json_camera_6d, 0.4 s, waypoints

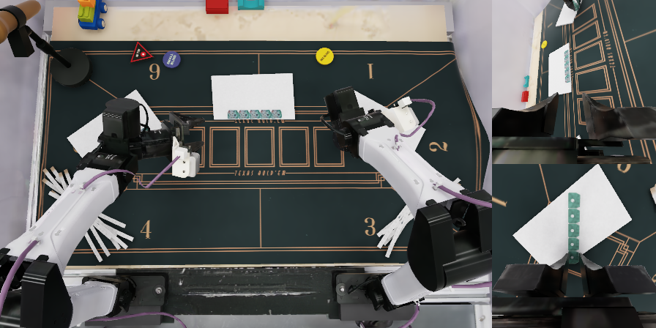R 298 -70 808, 62 -15 77, 37 92 -11, 23. L -107 -72 724, 87 -14 47, -6 91 40, 50. Camera 813, 1 -12 -99
{"right": {"position": [0.298, -0.070, 0.808], "rotation": [0.696, -0.355, -0.624, 0.369, 0.923, -0.113], "gripper": 0.023}, "left": {"position": [-0.107, -0.072, 0.724], "rotation": [0.484, 0.380, -0.789, -0.064, 0.914, 0.401], "gripper": 0.050}}

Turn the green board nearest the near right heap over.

{"right": {"position": [0.296, -0.076, 0.795], "rotation": [0.705, -0.346, -0.619, 0.369, 0.924, -0.097], "gripper": 0.016}, "left": {"position": [-0.040, -0.053, 0.683], "rotation": [0.296, 0.615, -0.731, -0.184, 0.788, 0.588], "gripper": 0.050}}
